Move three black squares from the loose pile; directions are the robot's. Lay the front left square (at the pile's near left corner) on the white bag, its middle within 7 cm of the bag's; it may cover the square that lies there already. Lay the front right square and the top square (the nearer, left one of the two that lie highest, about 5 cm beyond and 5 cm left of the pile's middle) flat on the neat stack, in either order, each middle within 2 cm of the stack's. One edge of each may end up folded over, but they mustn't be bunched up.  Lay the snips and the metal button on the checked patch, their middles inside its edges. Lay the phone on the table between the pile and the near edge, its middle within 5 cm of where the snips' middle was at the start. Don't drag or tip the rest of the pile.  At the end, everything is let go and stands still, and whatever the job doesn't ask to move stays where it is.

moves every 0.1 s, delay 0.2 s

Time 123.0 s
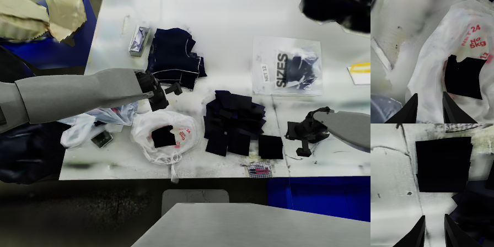C569 R614701309500600502401499511021e665582237 L474686341516598512530506405027e389579279 E500569

L520514484501520502500
L521512487502520502500e511511505
L524506495504520501500e511514502
L523508494504519500500
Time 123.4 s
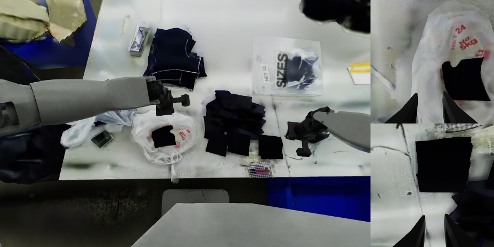C569 R614701309500600502401499511021e665582237 L482691337517598511502511401027e393582281 E500569

L519516482501520502500
L520513486502520502500e512513502
L522507493503520501500e512516500
L522508495504519500500
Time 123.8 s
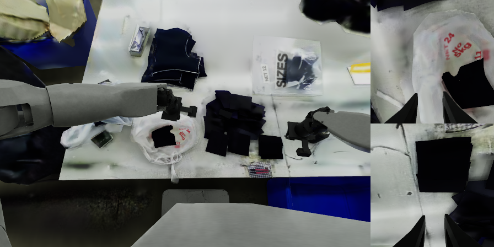C569 R614701309500600502401499511021e665582237 L489695333518598510474515405027e397586283 E500569

L518515483501520503500
L520513486502520502500e513515500
L523507493503520501500e513518497
L522509493503519501500
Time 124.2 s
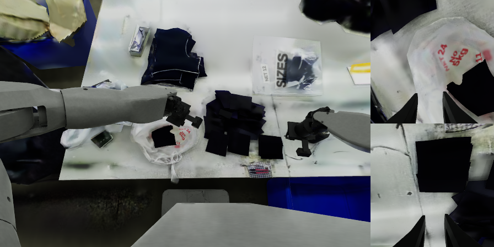C569 R614701309500600502401499511021e665582237 L496699329519598509448518416027e402590284 E500569

L517517481499520504500
L521514483499520503500e517517500
L523508492501520503500e518520497
L522509493501519502500
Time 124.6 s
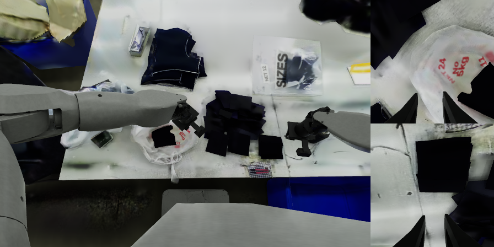C569 R614701309500600502401499511021e665582237 L503703325518598506427517434027e407595285 E500569

L517516482499520505500
L520513485500520504500e520517499
L522509491501521503500e520520495
L522510491500519502500
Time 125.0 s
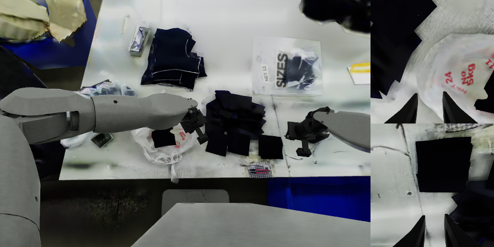C569 R614701309500600502401499511021e665582237 L510708322514599503411514457027e414600286 E500569

Re501495504 L517516482499520505500
Re501495504 L520513485500520504500e522518496
R500497503 L523508490500520503500e522521492
R499494508 L522510489500519503500
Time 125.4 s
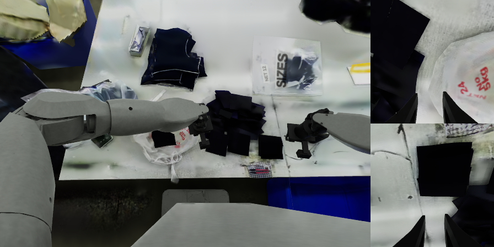C569 R614703306500600500401500510021e665582237 L517712318509600501402509484027e422605286 E500569

L518516482499520505500
R501502496 L520513486500520504500e523517493
R501501497 L522509492501520503500e522520489
L517515490500514502500
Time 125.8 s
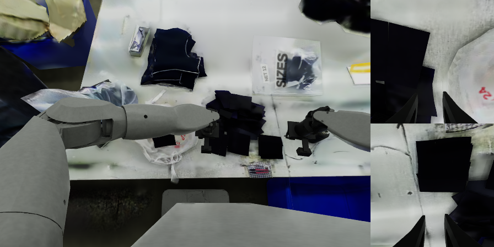C569 R614701309500600502401500511021e665581238 L524716315504600500401504512027e430610285 E500569

L510522485498510502500
L508519490499507501500e513519483
L506512497500505501500e509521480
L504512494
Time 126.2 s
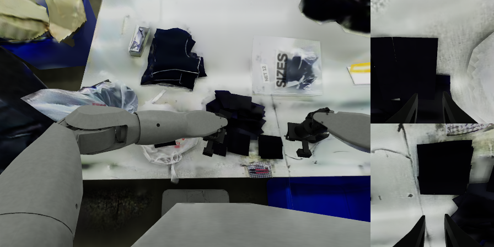C570 R614701307500600501401500510021e665581237 L530722311501600500405501530027e437616281 E500569

L499515490
L500511495e504514483
L501507500e504515481
L501509495
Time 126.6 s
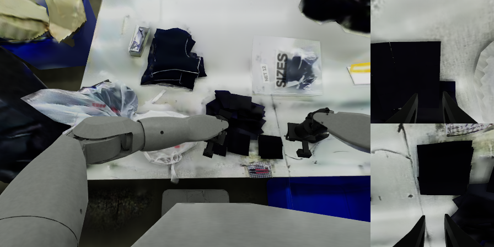C570 R614701307500600501401500510021e665581237 L530726311501600500406500533027e440621276 E500569

L499512490
L501507494
L502501499e503505493
L502499500e502504494
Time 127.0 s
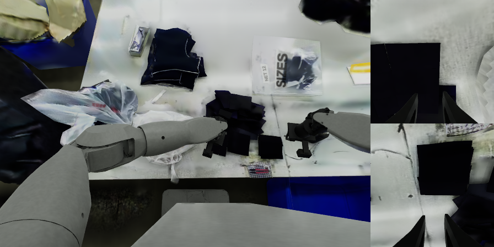C570 R614701307500600501401500510021e665581236 L530729310500600500405500532027e441625272 E500569

L502500498
L500502495
L500501497
hold
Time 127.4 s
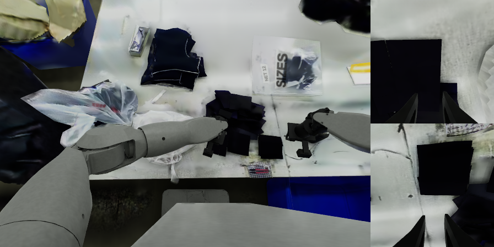C570 R614701307500600501401500510021e665581236 L531729311501600500405501532027e441626270 E500569

hold
hold
L496507500500501500500
L492513500500502500500
L491513501
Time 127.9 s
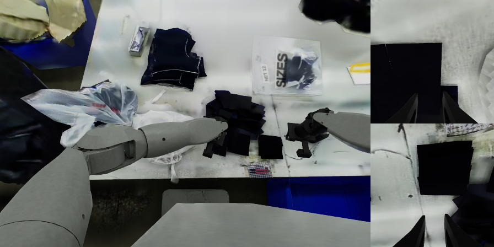C570 R614701307500600501401500510021e665581236 L531729311501600500406501533027e442626270 E500569

L494512500
L498510500
L501509500e506506492
L502507499e506506492
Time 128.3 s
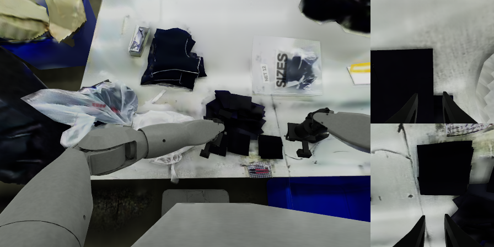C570 R614701307500600501401500510021e665581236 L528735311500600500406500534027e442627269 E500569

L501506496
L500505497
L500505500
L500504501
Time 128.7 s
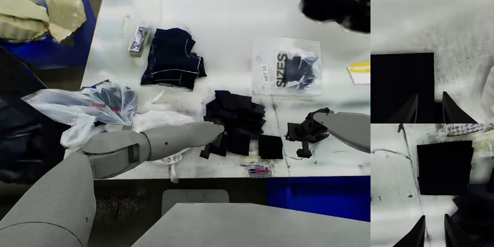C570 R614701307500600501401500510021e665581236 L528737311501600500406501534027e444629268 E500569

L501503500
L501502500
L501501500500500500473
L500501499500500500473
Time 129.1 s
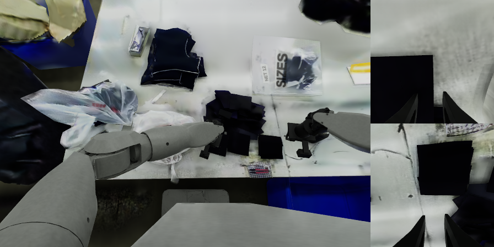C570 R614701307500600501401500510021e665581236 L528739311500600500406500534027e445629267 E500569

L499501500501500500487
L498501499500500500493
L498501499500500500493
L499500499500500500493
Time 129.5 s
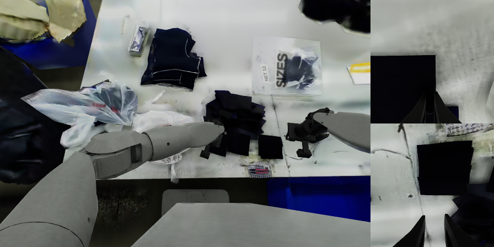C570 R614701307500600501401500510021e665581236 L529739311501600500406501535008e445629267 E500569

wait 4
L500494499
L500490499
L499481501
L499473503
L499464505
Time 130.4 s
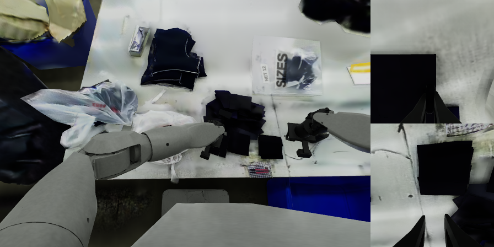C570 R614701307500600501401500510021e665581236 L529738310500600500406500535008e444629267 E500569

L499458507
L499455509
L499455509
L495457508
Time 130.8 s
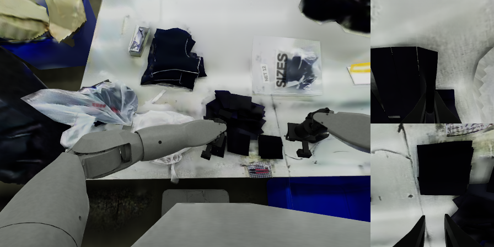C570 R614701307500600501401500510021e665581236 L529726308500600499406500535008e438627268 E500569

L491458507
L478466510501496500493e472480510
L468473513501491500493e468480507
L469481516502491501493
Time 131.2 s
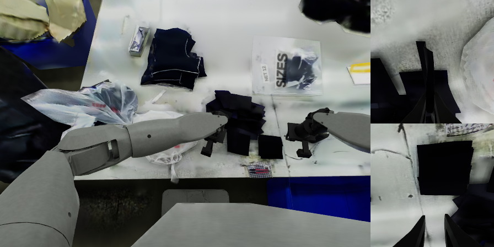C570 R614701307500600501401500510021e665581236 L527711309501600499406501534008e431623270 E500569

L466488516502491501493
L465492512501490500493
L468494508500491500493
L464495509500491501493
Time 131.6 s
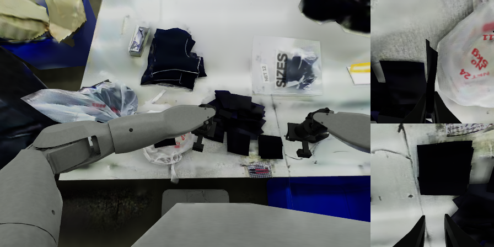C570 R614701307500600501401500510021e665581236 L515705313501600500403500523008e420618270 E500569

L463495509500490500493
L467494508501491500493
L464498506501491501493
L464500503500490500493
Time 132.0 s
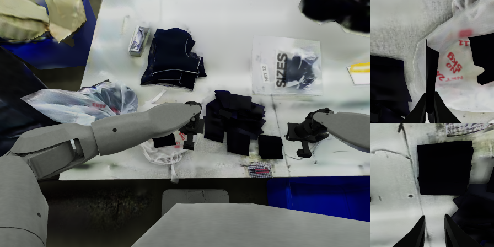C570 R614701307500600501401500510021e665581236 L503704315500600500401500511008e411616266 E500569

L469500501500491500493
L466503500500491501493
L465504498500491500493
L471503497500492499493
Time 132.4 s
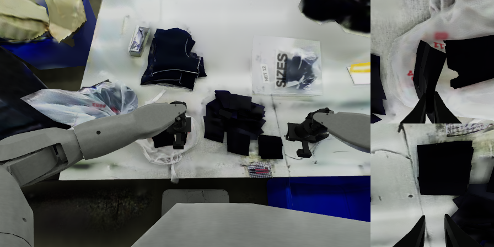C570 R614701307500600501401500510021e665581236 L490706315500600500400500499008e403613262 E500569

L468507497500493501493
L468510498501493500493
L475507499501495500493
L473511498500496501493
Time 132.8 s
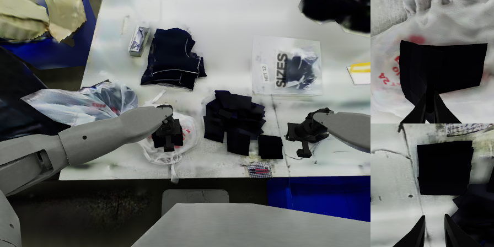C570 R614701307500600501401500510021e665581236 L479709313501600500401501489008e396611256 E500569

L470515500501497501493
L478511501
L480512500
L484512501
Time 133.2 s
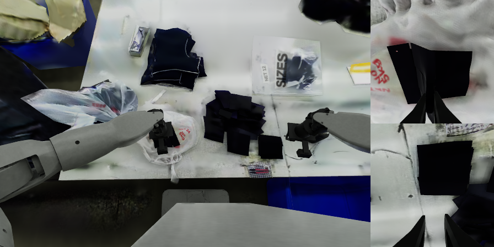C570 R614701307500600501401500510021e665581236 L470714312501600500401501484008e393610253 E500569

L485513501
L490508500
L492506502
L493505503
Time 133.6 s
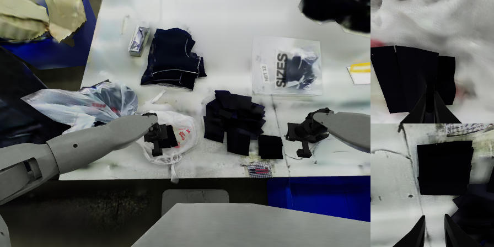C570 R614701307500600501401500510021e665581236 L464720311501600501401501483008e392610251 E500569

L493505502
L494504502
L495504501
L495504502
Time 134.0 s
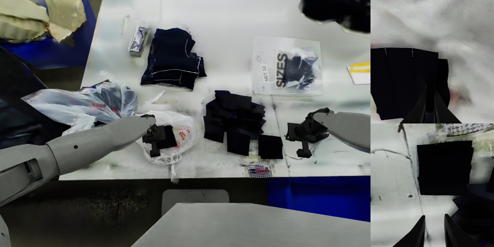C570 R614701307500600501401500510021e665581236 L462723311501600501401501483008e392611250 E500569

L495503502
L496502502
L498500503500500500517
L499498503500500500517
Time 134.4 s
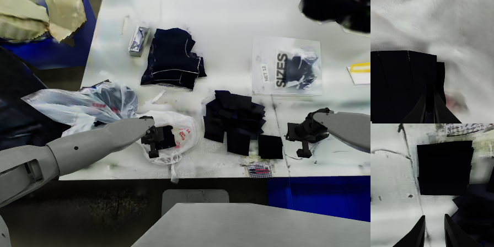C570 R614701307500600501401500510021e665581236 L460725310501600501401501483008e392611249 E500569

L499497503500500500514
L500497503
L501497504
L501497503
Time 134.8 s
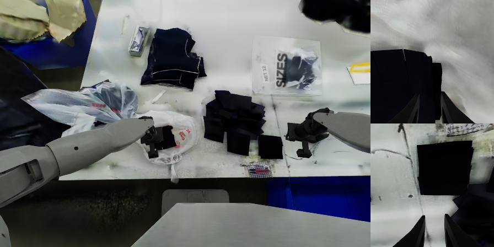C570 R614701307500600501401500510021e665581236 L459726310501600500401501483024e392611249 E500569

L500497503
L500498502
L500498502
hold
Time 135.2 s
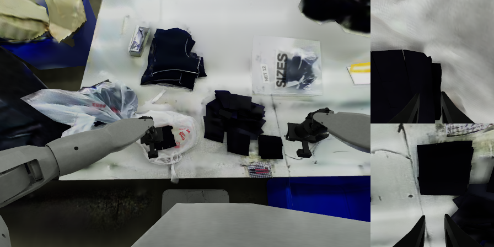C570 R614701307500600501401500510021e665581236 L459726310501600500401501483024e391610249 E500569

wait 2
L500479501
L500459500
L490452504501503499540
L476457507501507500540
L463474505501511501540
L458486504501514501533
